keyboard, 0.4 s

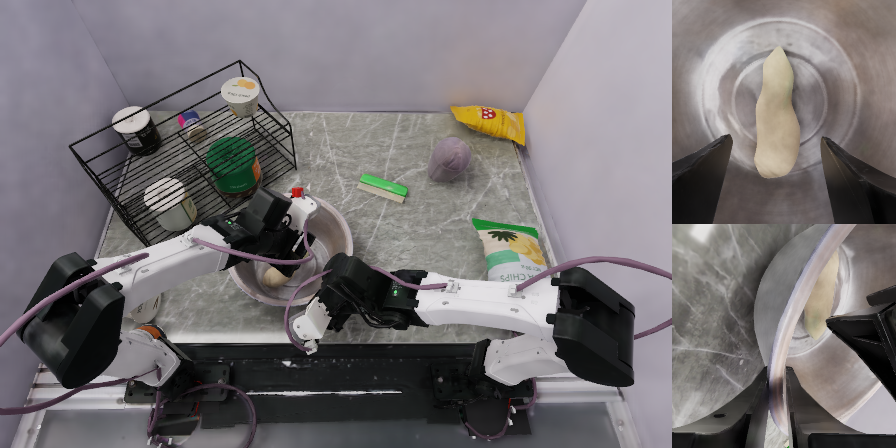R -7 760 292, -61 76 23, -54 -61 58, 15. L -95 777 383, 36 83 43, 76 0 -64, 73. Camera 861, 2 86 51, 100 -2 0

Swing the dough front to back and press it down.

R> x8 L> a5 f28 s6 k2 j1 x5
